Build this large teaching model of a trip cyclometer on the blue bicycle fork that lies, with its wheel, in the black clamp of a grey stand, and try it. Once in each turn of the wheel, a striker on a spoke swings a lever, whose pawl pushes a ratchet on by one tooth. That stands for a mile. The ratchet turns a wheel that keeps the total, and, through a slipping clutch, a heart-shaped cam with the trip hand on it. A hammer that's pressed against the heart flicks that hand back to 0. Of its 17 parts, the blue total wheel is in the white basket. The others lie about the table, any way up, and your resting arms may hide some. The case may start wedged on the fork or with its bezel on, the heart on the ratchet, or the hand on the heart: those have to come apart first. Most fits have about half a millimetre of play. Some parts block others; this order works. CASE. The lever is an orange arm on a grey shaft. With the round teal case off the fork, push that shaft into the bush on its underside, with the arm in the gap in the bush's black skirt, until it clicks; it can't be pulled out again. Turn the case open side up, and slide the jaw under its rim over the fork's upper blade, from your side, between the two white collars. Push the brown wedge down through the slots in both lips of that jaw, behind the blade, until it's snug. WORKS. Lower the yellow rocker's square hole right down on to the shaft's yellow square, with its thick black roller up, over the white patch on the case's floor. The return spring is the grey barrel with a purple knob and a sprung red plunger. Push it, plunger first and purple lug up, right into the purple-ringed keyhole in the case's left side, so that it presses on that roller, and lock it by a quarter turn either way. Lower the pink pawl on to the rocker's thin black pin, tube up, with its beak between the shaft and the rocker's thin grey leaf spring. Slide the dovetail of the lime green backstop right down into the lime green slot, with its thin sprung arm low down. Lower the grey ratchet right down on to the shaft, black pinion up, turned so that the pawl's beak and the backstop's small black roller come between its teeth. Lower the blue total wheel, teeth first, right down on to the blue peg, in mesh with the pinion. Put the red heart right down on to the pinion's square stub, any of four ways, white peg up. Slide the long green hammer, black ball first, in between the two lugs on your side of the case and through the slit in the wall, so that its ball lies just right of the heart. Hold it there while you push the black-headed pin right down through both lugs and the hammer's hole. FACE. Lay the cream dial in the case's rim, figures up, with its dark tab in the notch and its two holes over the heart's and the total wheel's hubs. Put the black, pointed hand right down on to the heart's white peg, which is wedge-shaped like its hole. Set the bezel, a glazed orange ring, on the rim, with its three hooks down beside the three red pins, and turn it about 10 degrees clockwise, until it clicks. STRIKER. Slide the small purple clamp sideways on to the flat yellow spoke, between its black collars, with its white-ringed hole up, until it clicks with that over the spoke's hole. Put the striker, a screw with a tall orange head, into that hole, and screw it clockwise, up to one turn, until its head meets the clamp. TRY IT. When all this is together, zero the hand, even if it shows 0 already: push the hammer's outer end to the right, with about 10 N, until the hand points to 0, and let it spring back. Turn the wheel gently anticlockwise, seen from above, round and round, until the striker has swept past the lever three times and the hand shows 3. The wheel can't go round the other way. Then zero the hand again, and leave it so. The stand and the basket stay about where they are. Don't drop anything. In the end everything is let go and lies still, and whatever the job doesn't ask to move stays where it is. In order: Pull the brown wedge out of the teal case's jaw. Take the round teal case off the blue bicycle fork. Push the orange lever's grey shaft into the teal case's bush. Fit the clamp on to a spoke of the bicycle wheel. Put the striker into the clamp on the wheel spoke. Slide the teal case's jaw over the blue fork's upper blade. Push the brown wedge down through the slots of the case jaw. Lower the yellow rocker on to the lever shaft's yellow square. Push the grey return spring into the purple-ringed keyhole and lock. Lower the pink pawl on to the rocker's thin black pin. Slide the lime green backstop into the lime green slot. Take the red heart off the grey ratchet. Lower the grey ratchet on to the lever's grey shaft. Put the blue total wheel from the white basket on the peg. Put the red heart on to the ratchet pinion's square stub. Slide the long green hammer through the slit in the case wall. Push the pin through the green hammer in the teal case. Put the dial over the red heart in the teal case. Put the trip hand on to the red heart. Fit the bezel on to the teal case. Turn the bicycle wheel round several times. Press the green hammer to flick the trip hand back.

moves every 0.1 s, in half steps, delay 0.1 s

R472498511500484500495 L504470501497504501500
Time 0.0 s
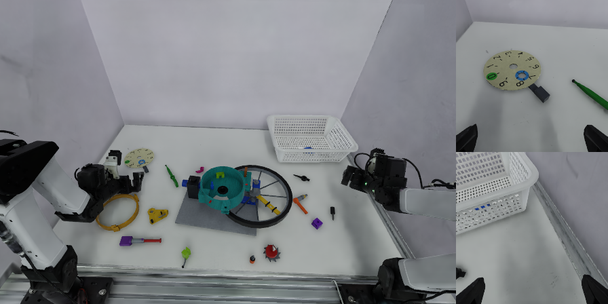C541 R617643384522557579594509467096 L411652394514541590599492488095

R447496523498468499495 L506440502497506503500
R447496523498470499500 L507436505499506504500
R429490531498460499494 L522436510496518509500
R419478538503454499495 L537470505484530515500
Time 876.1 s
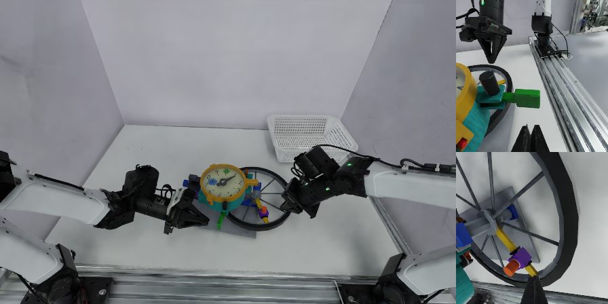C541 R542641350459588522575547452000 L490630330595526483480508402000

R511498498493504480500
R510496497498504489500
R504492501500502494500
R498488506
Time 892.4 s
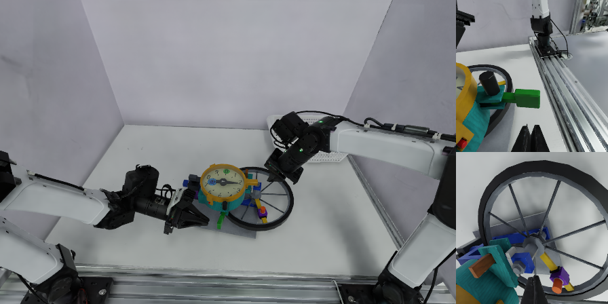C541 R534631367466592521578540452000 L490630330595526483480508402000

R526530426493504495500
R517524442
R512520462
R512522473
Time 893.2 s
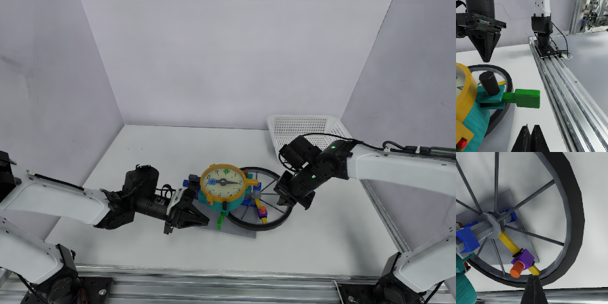C541 R540638352469593518579536450000 L490630330595526483480508402000

R505512487
R505512487
R504510489
R503506493
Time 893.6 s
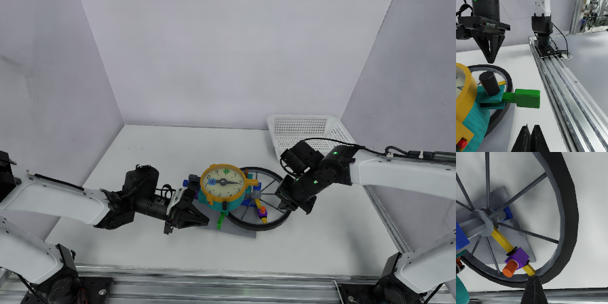C541 R540640350469593519578536450000 L490630330595526483480508402000

R501504498
hold
hold
hold
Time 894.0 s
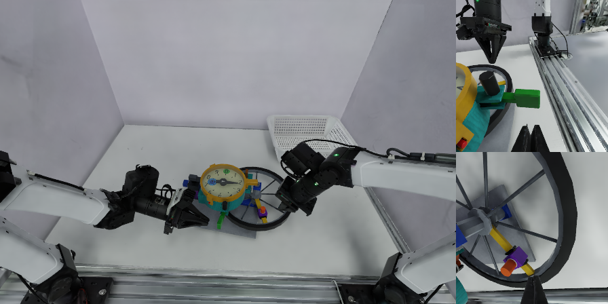C541 R540640349468593519578537450000 L490630330595526483480508402000

R503504499
hold
hold
hold
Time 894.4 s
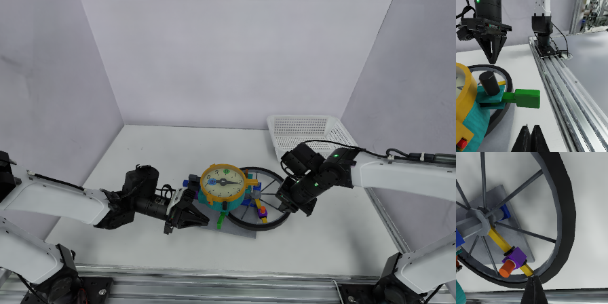C541 R540641349469593519578537449000 L490630330595526483480508402000

hold
R494526511
R488554519
R485570522
R491574529
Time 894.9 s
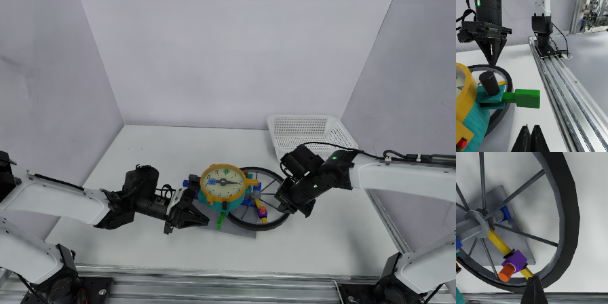C541 R540645350469593519578537449000 L490630330595526483480508402000

R495562535
R511536549
R525522559
R532512563
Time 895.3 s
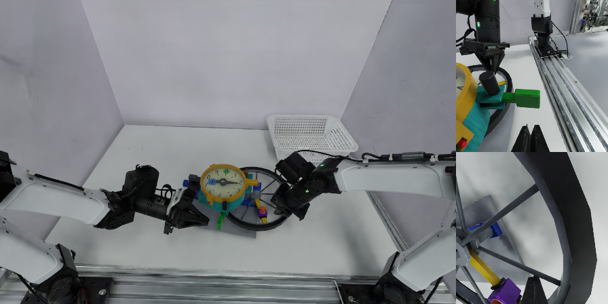C541 R540652354469593520577536448000 L490630330595526483480508402000

R531510565
R519506569500492500500
R505498577501492503500
R496494580501490503500
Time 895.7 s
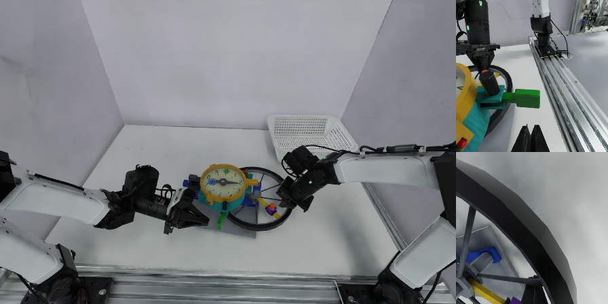C541 R546654363470593520577536447000 L490630330595526483480508402000

R490494577501492503500
R483496575499492502500
R476496570499492502500
R467498565497492501500
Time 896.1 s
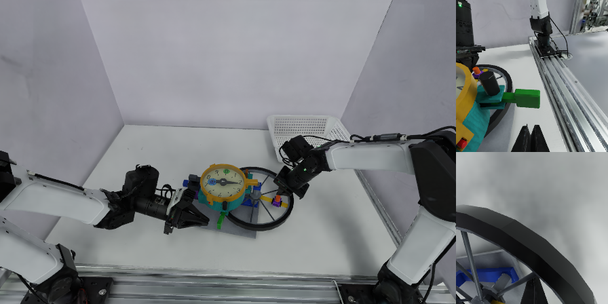C541 R545653374470593522577537448000 L490630330595526483480508402000

R460498562497494503500
R454498555495494502500
R447498549495496502500
R447500538497496503500
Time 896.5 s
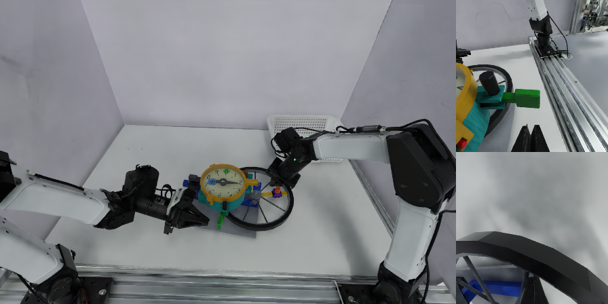C541 R540653384470593522578537449000 L490630330595526483480508402000

R450502524495496502500
R450502513495496502500
R451502511493498502500
R472472500493498502500
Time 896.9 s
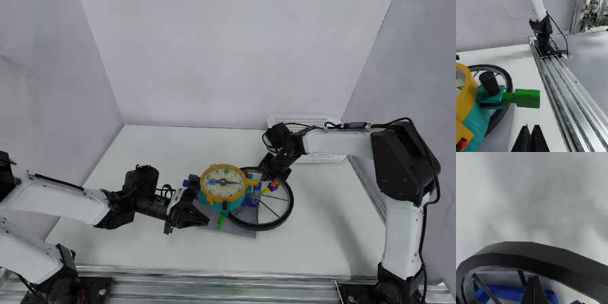C541 R533653389469592522578538450000 L490630330595526483480508402000

R498442489494500500500
R513414466494500500500
R517390449
R513386432
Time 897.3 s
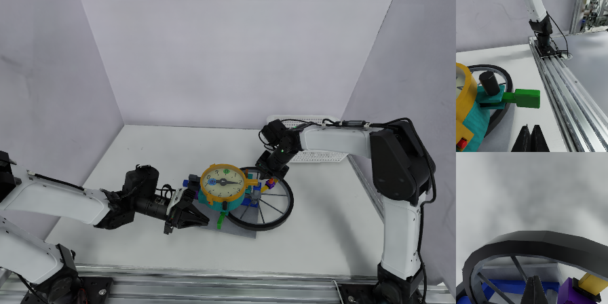C541 R532648387470593520578536449000 L490630330595526483480508402000

R505400419
R502434420
R511472408493500497500
R520496403489500494500
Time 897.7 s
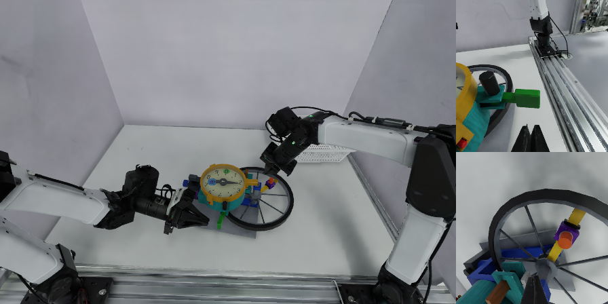C541 R532632377466591523578541452000 L490630330595526483480508402000

R521502410491502495500
R522502412494502498500
R522502419
R522510425
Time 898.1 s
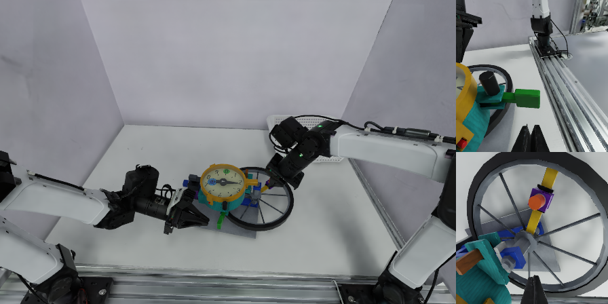C541 R534633363468593519579537451000 L490630330595526483480508402000

R511506453
R505510470
R505518481
R507524477
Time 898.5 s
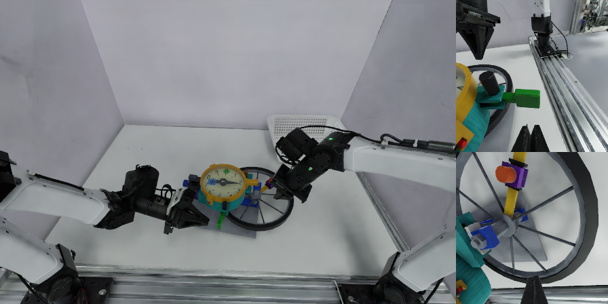C541 R537635354468593518579537450000 L490630330595526483480508402000

R504518478
R499510485
R500506489
R499508491
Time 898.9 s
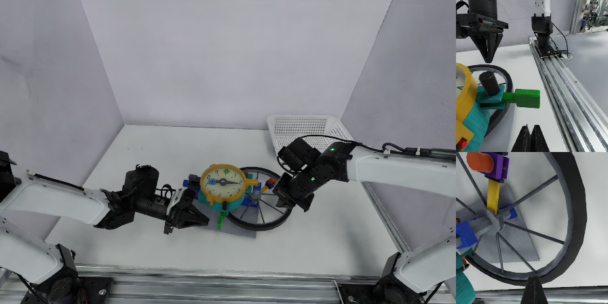C541 R539639350469593518579536450000 L490630330595526483480508402000

R502508490
R500508489
R501506492
R500502496
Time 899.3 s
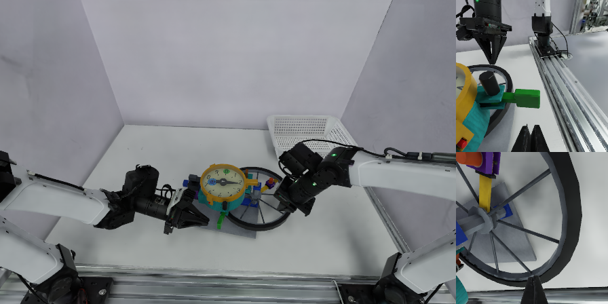C541 R539640349469593519578536450000 L490630330595526483480508402000

hold
hold
hold
hold
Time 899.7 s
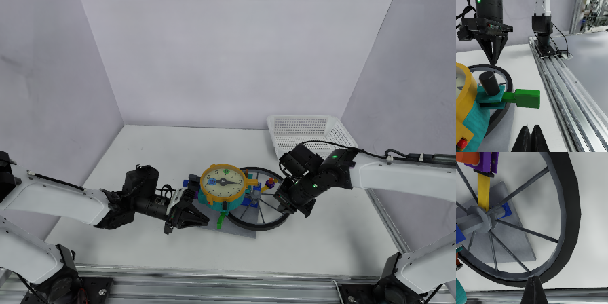C541 R539641348468593519578537450000 L490630330595526483480508402000

hold
R492528505
R482556513
R478574518
R488576527
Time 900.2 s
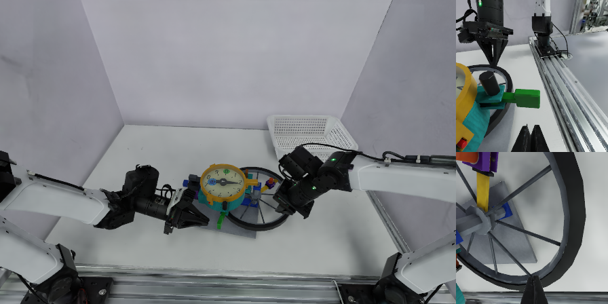C541 R538644349468593520578538450000 L490630330595526483480508402000

R499564536
R517538547
R533522555
R539514562
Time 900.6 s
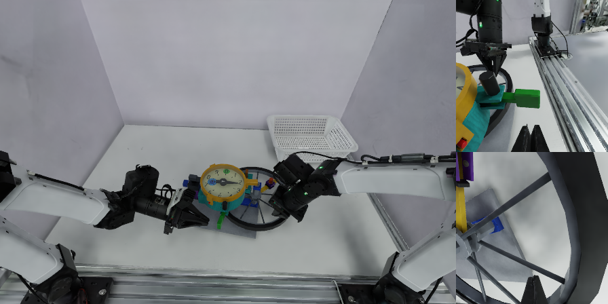C541 R539652353468593520577537449000 L490630330595526483480508402000

R538512564
R530512567497494497500
R519506575498492499500
R505498579500492500500
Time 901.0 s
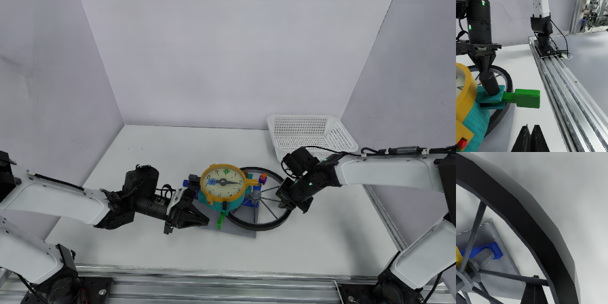C541 R545653362469593521576537447000 L490630330595526483480508402000

R498498578499492502500
R489500575497492501500
R481500574496492500500
R471500570496492500500
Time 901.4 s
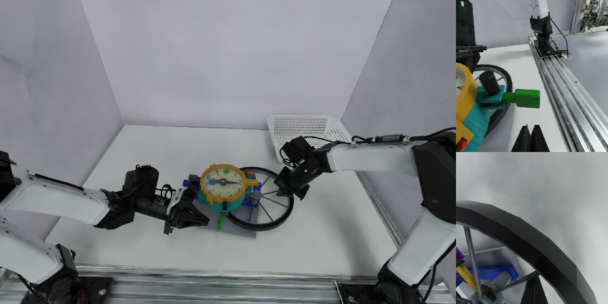C541 R544653375469593522577538449000 L490630330595526483480508402000

R463500565496494500500
R455500556496494500500
R451502550496496500500
R452502537496496500500
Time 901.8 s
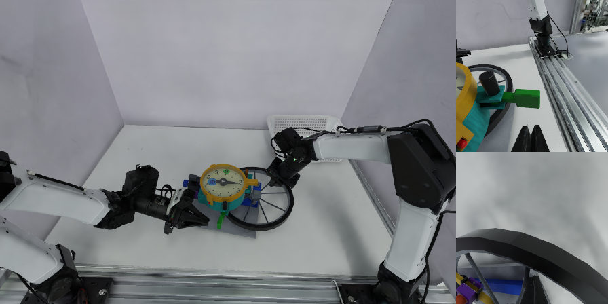C541 R539653384469593522577538449000 L490630330595526483480508402000

R453504527496496500500
R453504517493496502500
R453506512493498502500
R476478502494500500500
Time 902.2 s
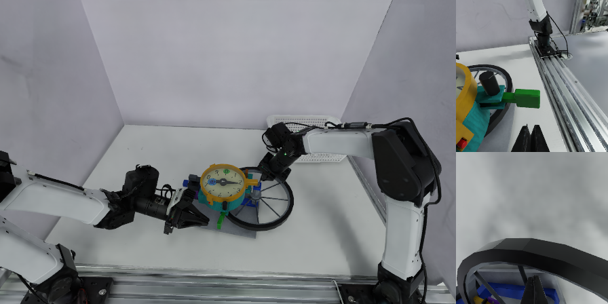C541 R533652389468592522578539451000 L490630330595526483480508402000

R502448490494500500500
R516418468494500500500
R522392453
R515388433
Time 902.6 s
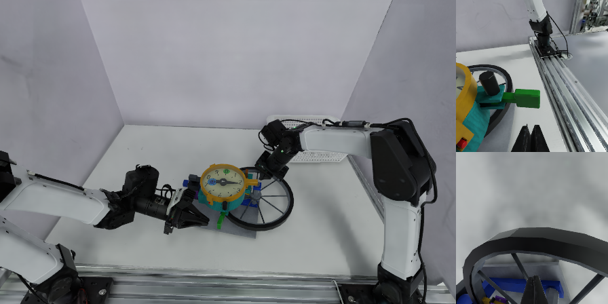C541 R532648387469593520579537450000 L490630330595526483480508402000

R511402421
R506438421
R513478409489500494500
R521500405488502493500
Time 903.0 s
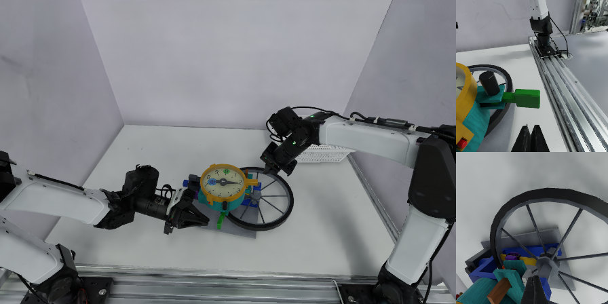C541 R532632377465591523578542453000 L490630330595526483480508402000

R522506412490504492500
R525506411493504495500
R524504419
R526512424
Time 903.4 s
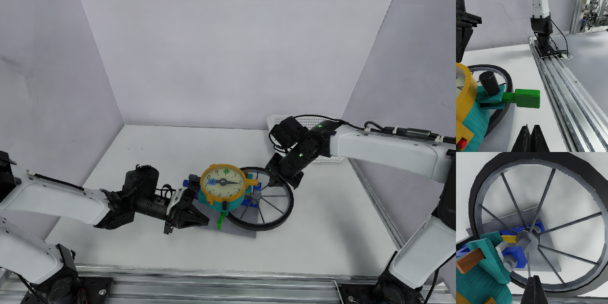C541 R534633363468593520579538451000 L490630330595526483480508402000

R516508453
R509514471
R505520481
R508528478
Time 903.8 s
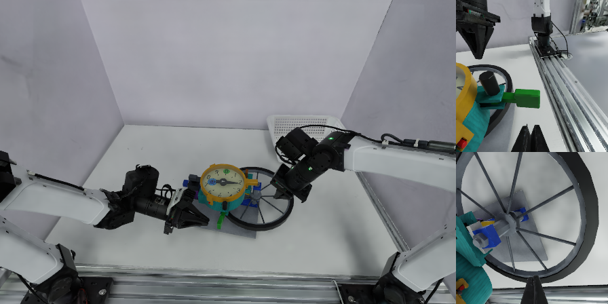C541 R537635354469593519579537450000 L490630330595526483480508402000

R506522479
R503512486
R501508492
R501510492
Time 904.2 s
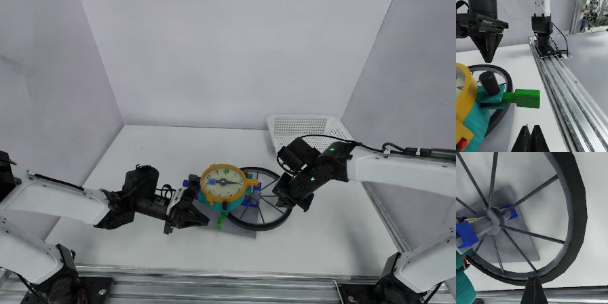C541 R538638350469593519579536450000 L490630330595526483480508402000

R502510490
R502512488
R502508490
R500504496
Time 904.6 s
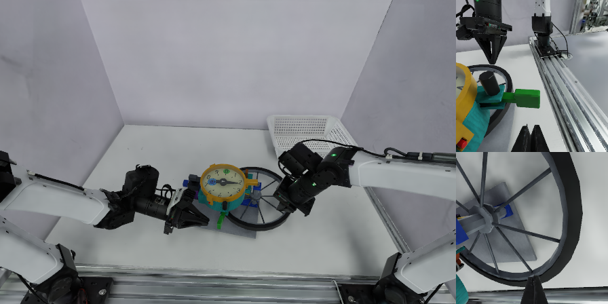C541 R539640348469593519578536450000 L490630330595526483480508402000

hold
hold
hold
hold
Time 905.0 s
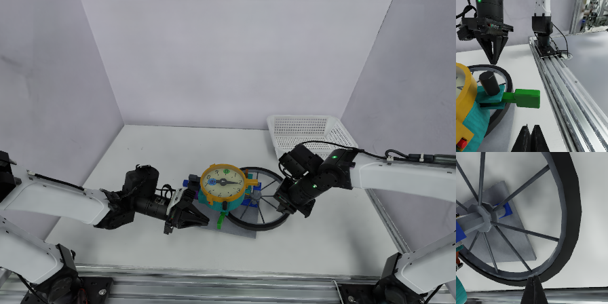C541 R539640348468593520578537450000 L490630330595526483480508402000

R493530508
R484558515
R480572518
R488574525
R495562530
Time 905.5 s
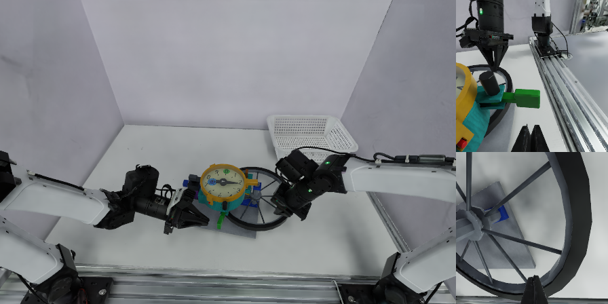C541 R538647349469593519578536450000 L490630330595526483480508402000

R513538544
R530524550
R539514560
R539512560
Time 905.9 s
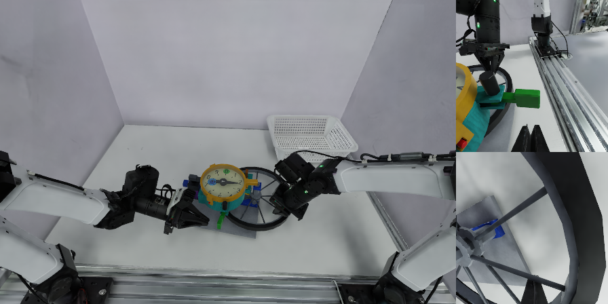C541 R540652355469593521577538448000 L490630330595526483480508402000

R532512563498492499500
R521508568498492499500
R506498575499492502500
R500494579501492503500
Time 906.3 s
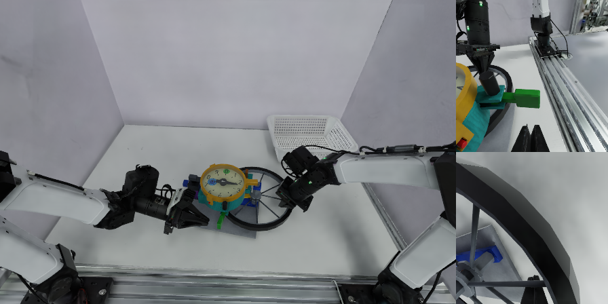C541 R545654363470593520577536447000 L490630330595526483480508402000

R492494583501492503500
R485494586503494503500
R474492586503494503500
R465492583503494503500
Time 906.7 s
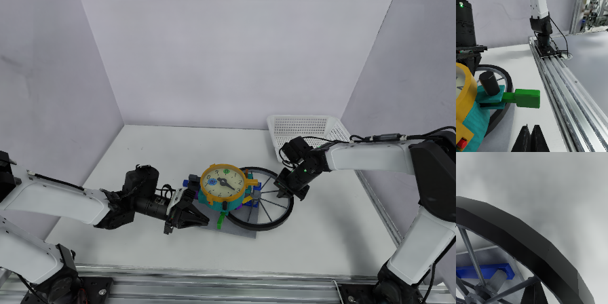C541 R545654372470594519578535448000 L490630330595526483480508402000

R457492576503494503500
R451492567
R456498548
R459502534
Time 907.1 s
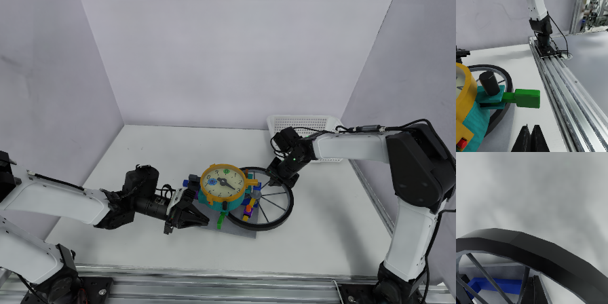C541 R539653384468592522577538450000 L490630330595526483480508402000

R462504522494498500500
R459506517494498500500
R476480506
R498454495
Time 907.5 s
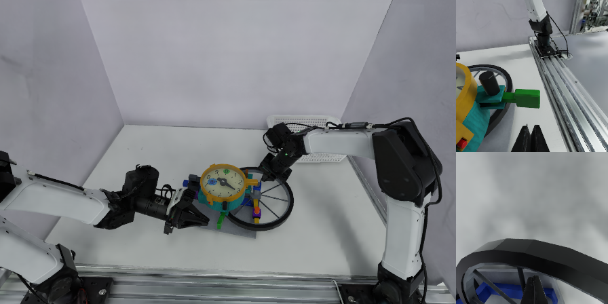C541 R534652388468592521578539450000 L490630330595526483480508402000

R518432486
R528412483
R522418487
R513436494
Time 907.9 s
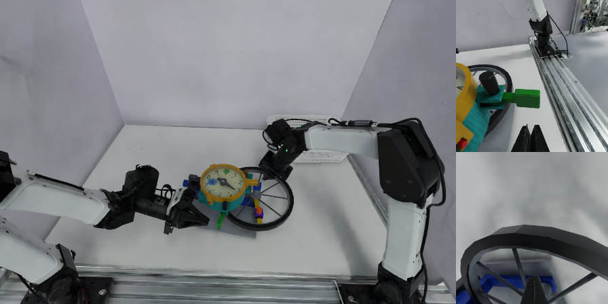C541 R534645386469593520578537450000 L490630330595526483480508402000

R511466498
R511486500
R507486503
R507484505
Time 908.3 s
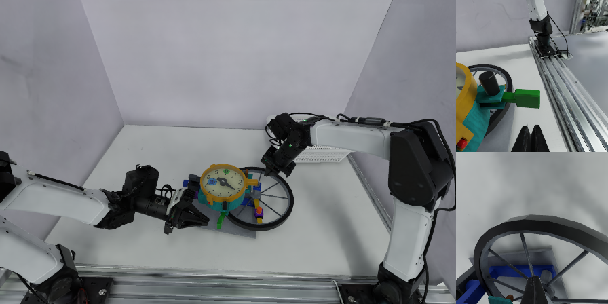C541 R535642385469593520578537450000 L490630330595526483480508402000

R506486507
R503490503
R498496499
R497498497
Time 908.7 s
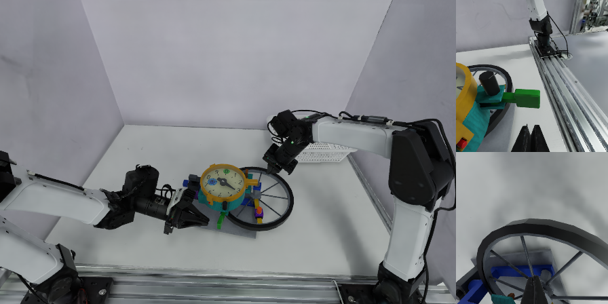C541 R536641386469593520578537449000 L490630330595526483480508402000

R496498499
hold
hold
hold
